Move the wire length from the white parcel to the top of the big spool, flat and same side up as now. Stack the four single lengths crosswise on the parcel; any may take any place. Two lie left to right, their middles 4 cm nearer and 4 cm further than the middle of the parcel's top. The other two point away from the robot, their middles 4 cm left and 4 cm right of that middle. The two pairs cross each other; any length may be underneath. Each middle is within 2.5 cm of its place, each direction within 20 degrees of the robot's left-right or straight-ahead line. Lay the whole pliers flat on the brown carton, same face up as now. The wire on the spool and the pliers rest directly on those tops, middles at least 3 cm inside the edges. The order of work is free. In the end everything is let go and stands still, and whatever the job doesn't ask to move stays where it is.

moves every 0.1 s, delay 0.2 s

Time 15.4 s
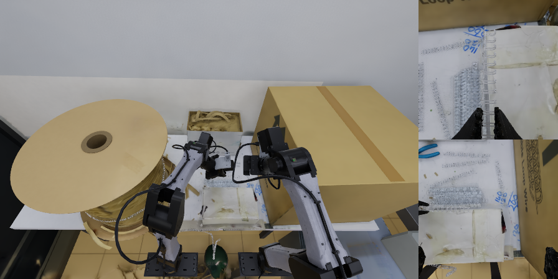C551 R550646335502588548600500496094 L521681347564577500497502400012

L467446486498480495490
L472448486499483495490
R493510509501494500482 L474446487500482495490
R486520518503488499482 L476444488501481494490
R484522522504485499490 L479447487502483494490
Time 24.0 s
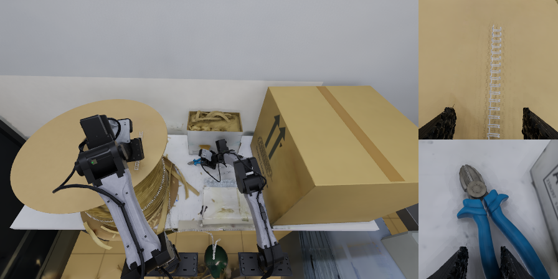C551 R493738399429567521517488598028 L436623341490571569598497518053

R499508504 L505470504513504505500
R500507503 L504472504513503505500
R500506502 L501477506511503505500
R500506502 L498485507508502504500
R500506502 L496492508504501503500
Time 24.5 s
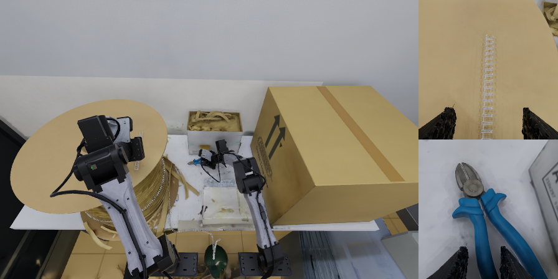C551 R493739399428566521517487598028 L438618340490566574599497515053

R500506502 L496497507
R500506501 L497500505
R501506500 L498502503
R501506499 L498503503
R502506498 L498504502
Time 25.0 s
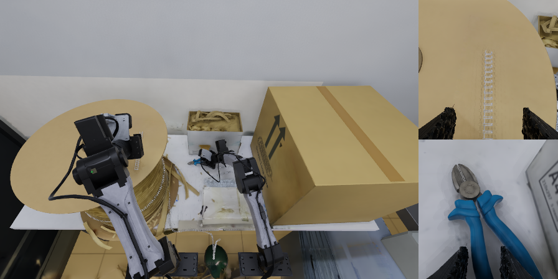C551 R492739400428566523517485597028 L438615341489561579599500514053

R502506498 L499503501
R502506498
R502506498
R502506498
R501505498499500498473
R501505498499500498473
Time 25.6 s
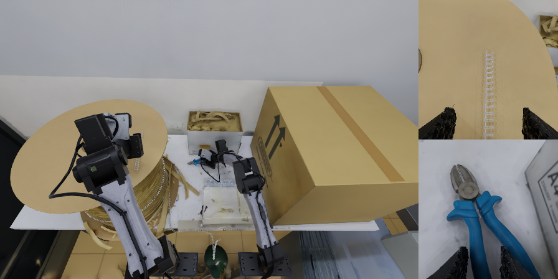C551 R492739400428566523517485597028 L438615342490562578599499514053

R503506498498501498488
R503506494496500499489
R503506494496500499489
R502505495497500499489
R502490494
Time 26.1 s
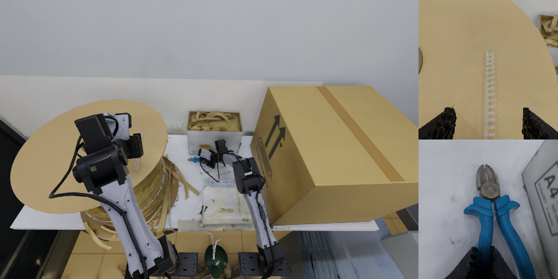C551 R492739401429566524517483597013 L437615342489562578599500514053

R502475493
R501469492
R501455491
R500440491
R499435493
R499423495504501504490
R495426501507500506490
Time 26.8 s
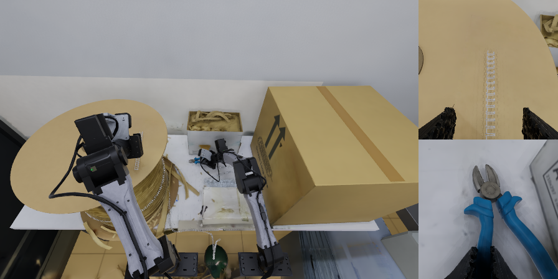C551 R494738398433571520518489598013 L437615342489562578599500514053

R492428507510499508490
R488430515512498509490
R487432516513498510490
R486431517514498510490
R486430518515498511490
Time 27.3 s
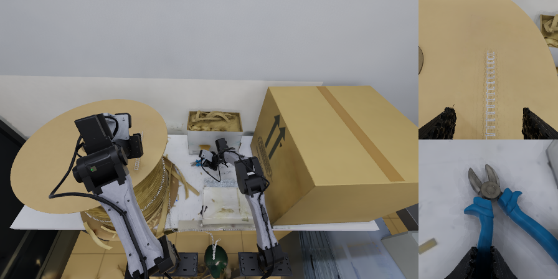C551 R497737393437576516520496598013 L437615342489562578599500514053

R486432518515497511490
R489424513514499510490
R493430507511500509490
R503437498508504507490
R510446492506508506490
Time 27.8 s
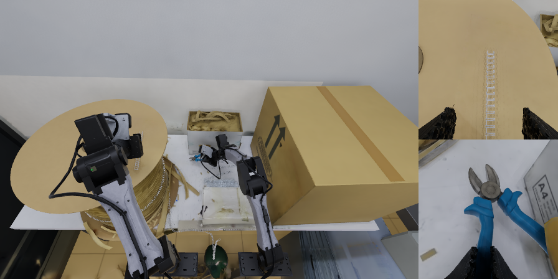C551 R495724396433571521520490597013 L437615342489562578599500514053

R515454490504510505490
R519454492505513505490
R523452496507515505490
R528451496507518504490
R524460504508515503490
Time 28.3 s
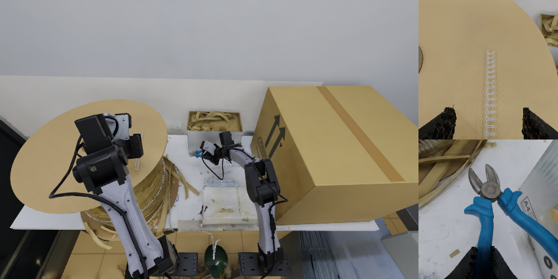C551 R497708388431567528528490595013 L437615342489562578599500514053

R525461505508516502490 L514505503500504500494
R527463503508517502490 L528510507500509500494
R532462497506519502490 L540513509500513501500
R527465502507516502490 L530505508502509502500
R527460504509517502490 L528501509504508502492
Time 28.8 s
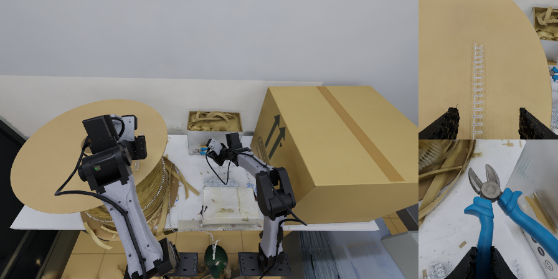C551 R504696383434564540543489589013 L443619342495565576600499508048

R528460502509518502490 L530502511505509502492
R533460497507520502490 L537507513504511501500
R528465502507517501490 L528503512504508501500
R529463502508518501490 L527502513505507501493
R531466498507519500490 L529503513505508501493
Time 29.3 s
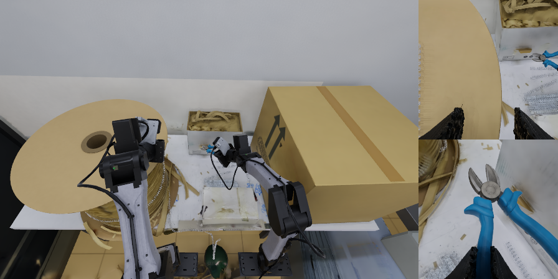C551 R512683378440560552558488581013 L458624345508566575599500490041

R535465493506520500490 L537507514504511500500
R531469498506517500490 L527503512504508500500
R532468497506518500490 L525505513504507500494
R534471494505519499490 L527510515504508501494
R538471490504521499490 L533516517503511501500
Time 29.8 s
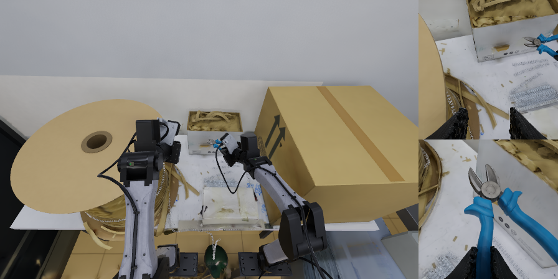C551 R519670374447555564570486570013 L471629348518567573597501475033

R533475494504518498490 L524509514503508500500
R534472494505519499490 L521510517503508501500
R535473493504520498490 L523516521503510502500
R539469490504522498490 L529529524500513503500
R534473494505518498490 L522524521500511502500
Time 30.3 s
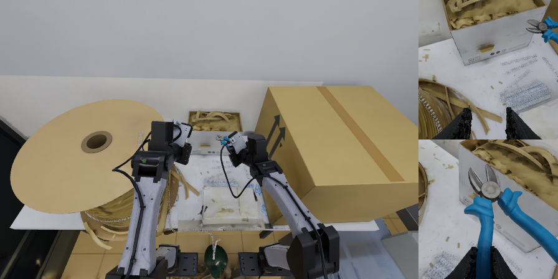C551 R526660368457552573580485558013 L481634351526567570593502464029

R535469494506519499490 L521523522501511502500
R537466494506520499490 L524523522501513502500
R540460491507522499490 L530530523500516502500
R534461494508519499490 L526526520500514501500
R535454494509519499490 L526527519500514501500
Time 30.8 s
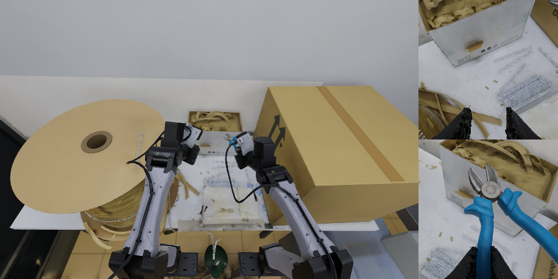C551 R534653362468552579588485545013 L488645357530571563588504453029

R537453493509520499490 L528526519501515501500
R541451490509522499490 L533531521500517501500
R536458492509520498490 L527528517499514500500
R537457490509520498490 L526529517499514500500
R538457490508521499490 L527529517499515501500
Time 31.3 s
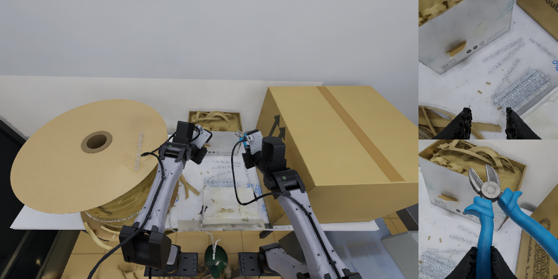C551 R542642357481549585594484531013 L496657363536575555580505440029

R541453487508523499490 L531535519499518502500
R536457490508520499490 L527529515499515501500
R538457487508521499490 L526527516500515501500
R540459486508522498490 L526525517501515501500
R544456484507524498490 L529531520501517502500
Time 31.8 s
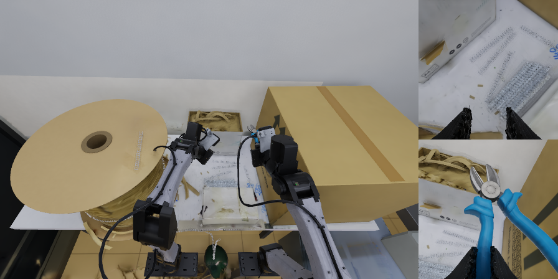C551 R549631352493545589597483516013 L503670368540580545570505429029

R539462487507520498490 L525523517501515501500
R542464486506520499490 L525522517502515501500
R545469486504520499490 L526521519503516501500
R548468485502521499490 L530528522502517501500
R539472490503518498490 L525525516501514501500
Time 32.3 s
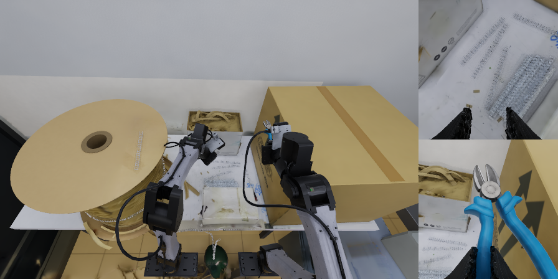C551 R558620347507543590599484500013 L509682373541583536559506419029

R541479493500517498490 L525527515500515501500
R545487494496517498490 L525526515501516501500
R552486493494518499490 L528531519500517502500
R538488495496512499490 L524528511499514501500
R534490494495509499490 L524531510498515502500
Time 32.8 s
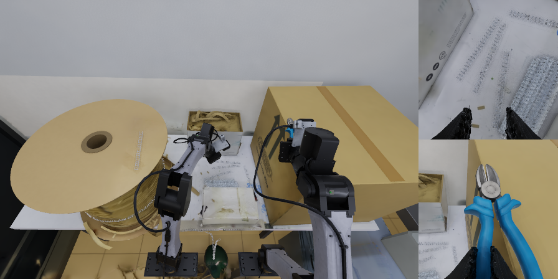C551 R573612342524544587597485481013 L516693380542586530545509411029

R536493494493508499490 L524532509497515502500
R544491494492510499490 L527536513497517503500
R534494497493507498490 L521534504495514503500
R527500497492505498490 L519538500494514503500
R526505496491505498490 L518539500493514504500
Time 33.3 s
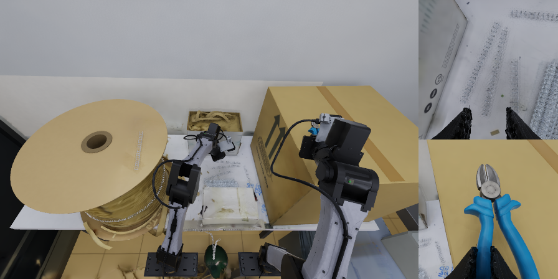C551 R588608338534551579594487468013 L523704389542587525530512405029

R529504496491506498490 L519539503494513503500
R526509497491506498490 L517543498493511503500
R518513499492504498490 L512541492493509503500
R513515499493503498490 L510536492494508502500
R513512500494503498490 L508528494495506501500
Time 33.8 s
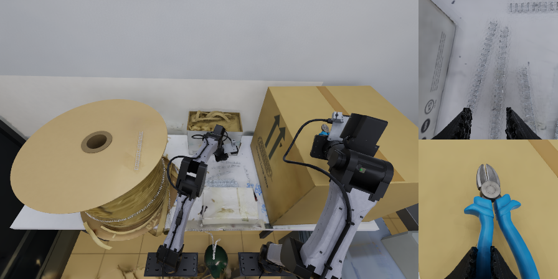C551 R596611336536560571592487464013 L528716393540590518518512402029

R513513500494503498490 L507525494495505500500
R512511501495503497490 L506523492495504500500
R512513502495503497490 L506523491495503500500
R512512502496503497490 L506523491495503500500
R511508501497503496490 L505524491495502500500
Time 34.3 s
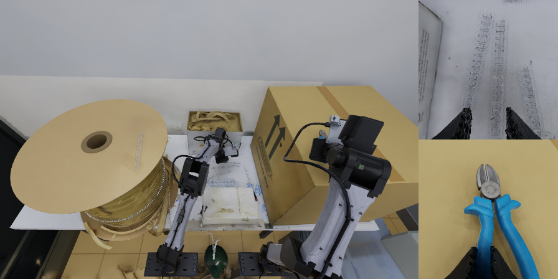C551 R596616336535566567593487465013 L529723394539591515513511401029

R511505500498503495490 L506525492496502500500
R511502500499503495490 L506526493496502499500
R511500499500503495490 L506525492496502499500
R511499500499503495490 L505525490495502500500
R511499500499503495490 L504524489495502500500
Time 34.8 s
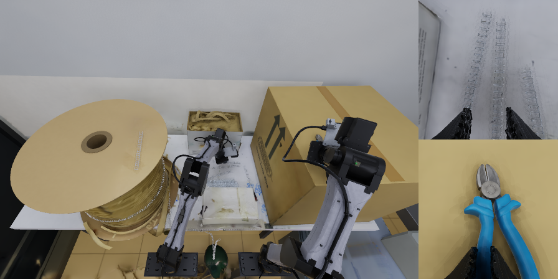C551 R596620336533569564593488465013 L530724394539591516513511402029

R511499500499503495490 L505522489495502500500
R511499500499503495490 L504522489495502500500
R511499500499503495490 L505520490495502500500
R510499500499503495490 L504519490495502500500
R510499500500503496490 L504513492496502499500
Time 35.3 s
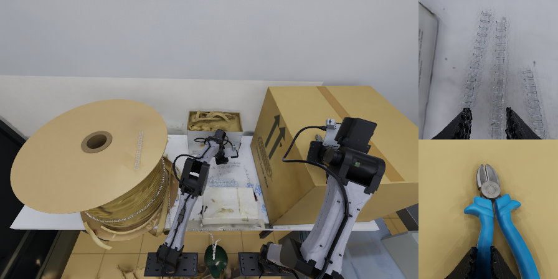C551 R596621336533569564593487465013 L530726394539591515513511401029

R508499500500503496490 L503504495
R506499500500502498490 L502498499
R504499499 L501497500
L500497500
L499497500
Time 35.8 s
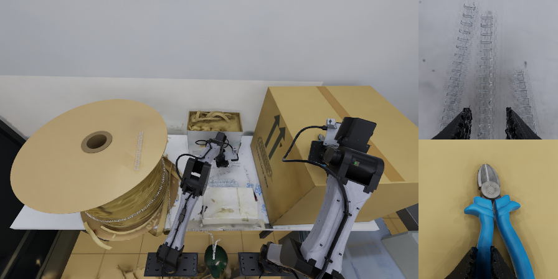C551 R598620336537568563592484464013 L531731391540591511511507401029

L499497501
L499498501
L499498501
L499498501
L499498501
L499498501
L499498501
L499498501
R498499500500500500521 L501504504
R498498500500500500521 L502510505
R499499500500500500517 L503515506
R499503501 L502520506
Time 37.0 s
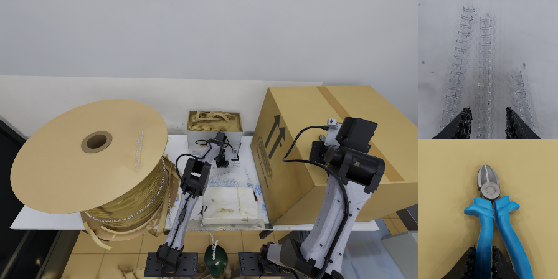C551 R599620336538568563591483463023 L531731392540591510511507401029

R499495500501499500500 L502521505
R499485498503499499500 L502519506
R497476494506498498500 L502515506
R495477490506498498500 L502513507503500500500
R494486489503498499500 L502512506503500500500
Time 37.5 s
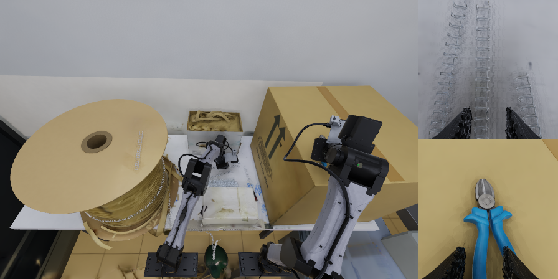C551 R599614336540563567591483462032 L531737392540591508511505401029

R492491488502497500500 L501511505
R491492487502497501500 L501510503
R491493487502497501500 L500509502
R489493487502496500500 L500509502
R489494487502496500500 L500509501
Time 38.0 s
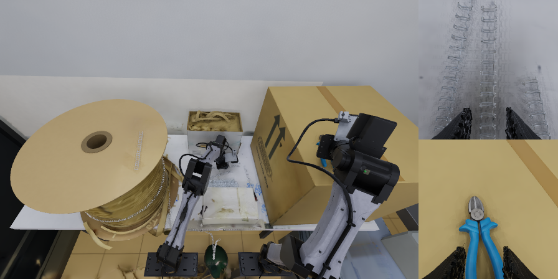C551 R600607334542556571590482460032 L532738393540591510511506401029

R489494487501497500500 L500509501
R490494488501497500500 L500508501
R491495489501497501500 L499505500
R492500491500497501500 L499504500
R492502492499497502500 L499504500
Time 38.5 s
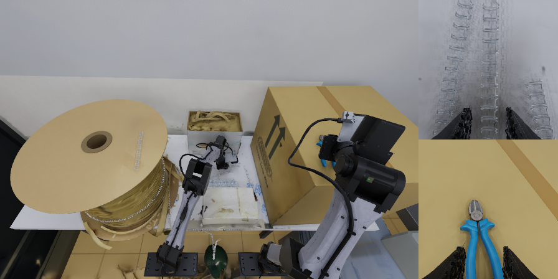C551 R598603332543552574590482461032 L532740393540591511511507401029

R492503493499497502500 L499504500
R492504494499497502500 L499504500
R493504494499498501500 L499504500
R493504494499498501500 L499504500
R494505495498498501500 L499504500
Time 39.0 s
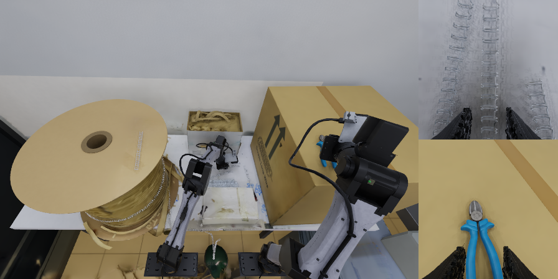C551 R598602331542551575590482461032 L532740393540591511511507401029

R496506498498498502500 L499504499
R499507501497499502500 L499504498
R500506502 L499504498
R501504502 L499504498
R502502502 L499504498
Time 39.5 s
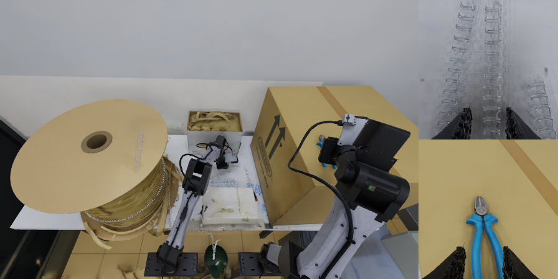C551 R596602329540552575591483463032 L532740394541591511511508401029

R502502503 L499504498
R502501503 L499503498
R501499502 L499503498
R501498500 L499503498
R501498499 L499503498
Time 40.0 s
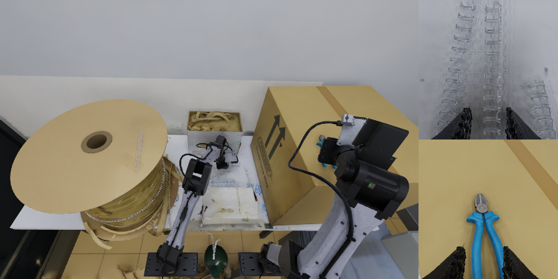C551 R596604330540554574591483463032 L532740394541591511511508401029

R500497498 L499503498
R500497499 L499503498
R500497499 L500503498
R500497499 L500503498
R500497499 L500503498499500500471
R500497499 L500503498499500500471
R500498499 L499502498499499500489
L498502497499499501489
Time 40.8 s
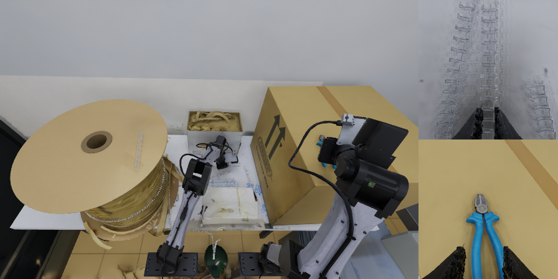C551 R596604330540554574591483463032 L532740394541591512511508401012

L498502497499499501489
L498487495
L498472494
L498467493
R486504505500497500500 L499457491
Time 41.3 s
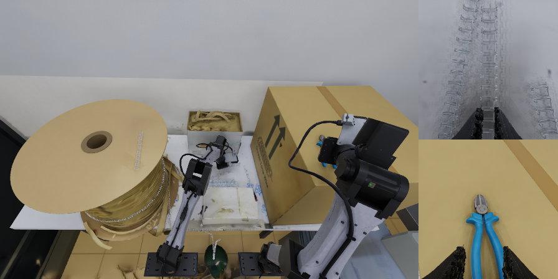C551 R596603330540553575591483463032 L532740394541590513511509401012

R472508510500494500500 L499447488
R462512513500493500500 L499438486
R477505508502498499500 L501439490
R482503509504500499500 L503434488502500497490
R481504512504501499500 L503433483502500497490
R470508517503498499500 L503432477501500497490
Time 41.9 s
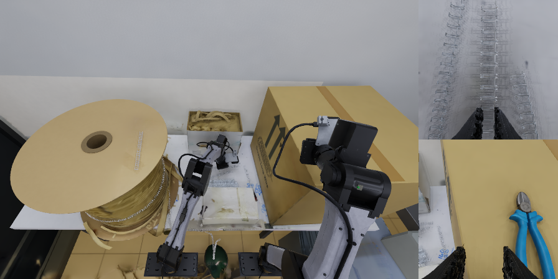C551 R583608333530556577595482476032 L531735391537592510510506401012

R481503513504500500500 L505437484502500496490
R484504514504501500500 L505438479503500496490
R482506516504500500500 L503440472502500496490
R472509519503496500500 L503439466502500496490
R475513524502495500500 L507434467504502496490
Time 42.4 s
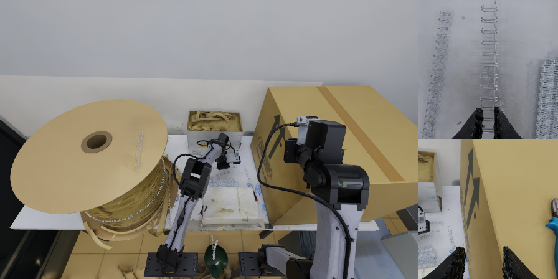C551 R572612338524556579597481484032 L531726382536593507508505400012

R481515528501495499500 L509433467505503496490
R483518531501493499500 L508437466504504497490
R484521536499490499500 L507443463503505497490
R483525541498486499500 L505448460502507498490
R482527544497484499500 L503451456501508499490
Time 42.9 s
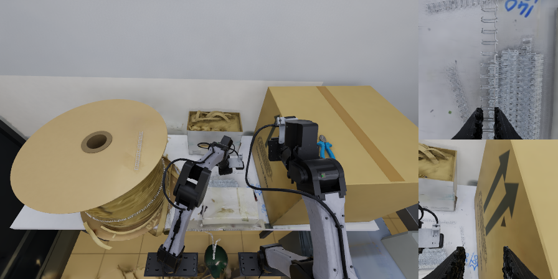C551 R562619345517557580598480494032 L533715368536593506502505400012

R483529545496482499500 L502455456501508499490
R483528544496481499500 L502458455501508498490
R484529544496480499500 L501461455501508498490
R486521531498485499500 L500465469501506498490
R486523530498484499500 L500470474501505497490
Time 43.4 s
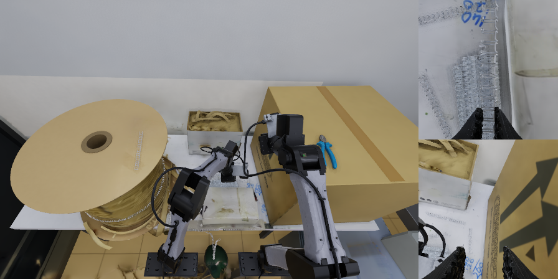C551 R558629359504563578597479512032 L534708353535594501492504400012

R485526531498483499500 L499476477502504496490
R486531536497482499500 L499479473501503496490
R485540536495481499500 L503481481503503495490
R484544533495480498500 L506483491505502493490
R484540527497480498500 L506486497505501493490
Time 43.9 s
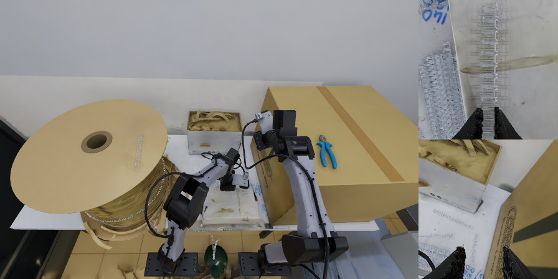C551 R554638370491567574593479530032 L533710341531595495486499401012

R484541523498479498500 L506489500505500493490
R485543521499479498500 L507490502506500493490
R486543518499480497500 L507492503505500493490
R485545518499479497500 L507490503504500494490
R484546517499479497500 L506489502503500495490
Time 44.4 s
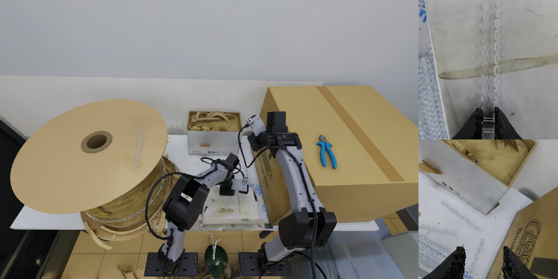C551 R550653378478572566583478551032 L533714339533594496485501401012

R485545516499480498500 L506489502503500496490
R486548515498480498500 L505489502503500496490
R486549514498479498500 L505488502503500496490
R487548513498480498500 L505488502502500496490
R486550511498479498500 L505488502502500496490
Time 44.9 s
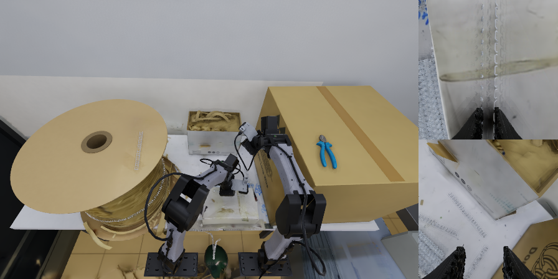C551 R546668383468575558569476568032 L533715339534594497485502401012

R485551510498479498500 L505488502502500497490
R486549509498480498500 L505488502502500497490
R485551509497479498500 L504488502502500497490
R484550509497479498500 L504488502502500497490
R484545510498479499500 L504489501502500497490
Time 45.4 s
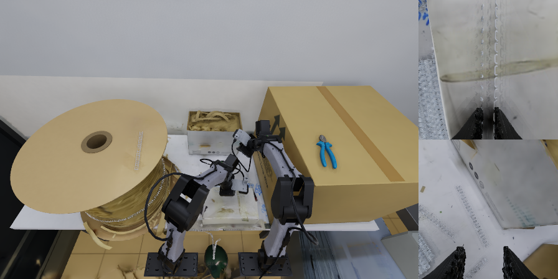C551 R542685388460578548551475582032 L533715339534594497485502401012

R483542511499479499500 L504489501502500497490
R483541510499478499500 L503490500
R483540508498479499500 L501493499
R482544505496480499500 L500496498
R482547501495481500500 L499498497
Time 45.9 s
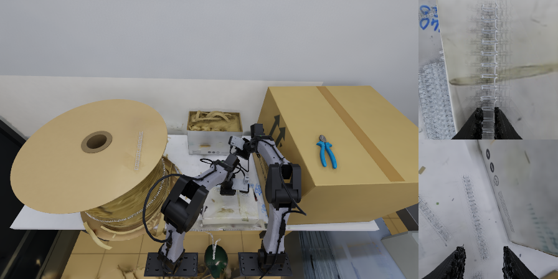C551 R540702394456581538531474592032 L534713340536593500484506401012

R483542496494484501500 L499500497
R487541493493487501500 L499500497
R489536493493490502500 L499500498
R489532494494491502500 L499500498
R489528492493493503500
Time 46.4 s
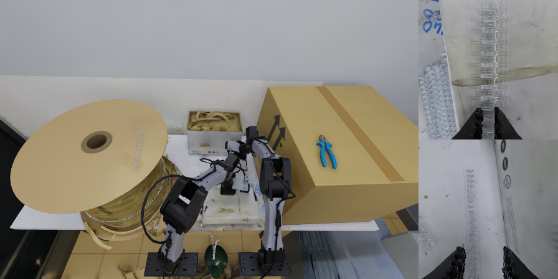C551 R538715399454583530514473595032 L535712340537593500484506401012

R490526491493494503500
R491524491494496504500
R491523490494496504500
R492523491494497504500
R492524492494497504500
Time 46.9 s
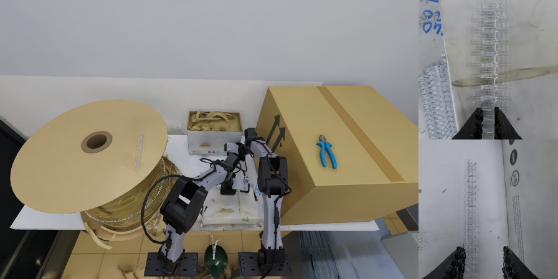C551 R538721400454584528510473596032 L535712340537593500484506401012

R492525492494497504500
R493524493495497504500
R493519494496497504500
R492515494496497504500
R492514493496498504500
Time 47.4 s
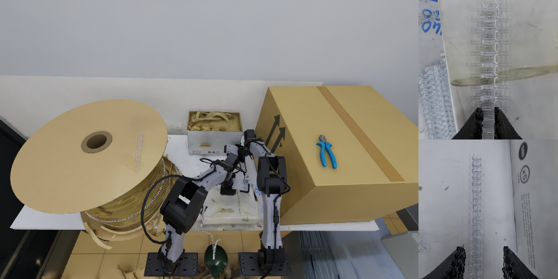C551 R537725400453585526509475596032 L535712340537593499485505401012

R493514493495498504500
R493514493495498504500
R493514492495498504500
R494512492495498504500
R495507493496498503500
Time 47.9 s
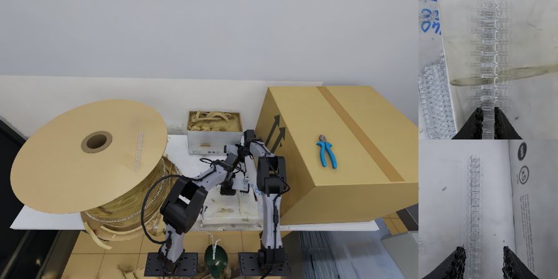C551 R537726400453584526509475596032 L535712339537593499485505401012

R496502495498499502500
R498499497
R499499498
hold
hold
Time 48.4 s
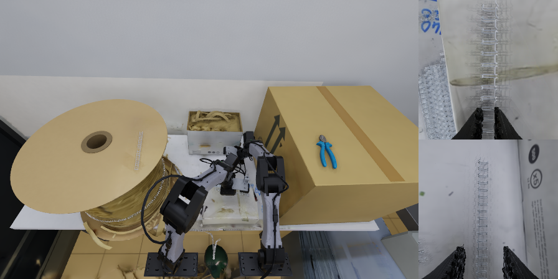C551 R536728399449583523508477597032 L535712339537593499485505401012

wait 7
L500500501500500500535
L500500501500500500535
L500499501500500500525
hold
L496488502499500497500
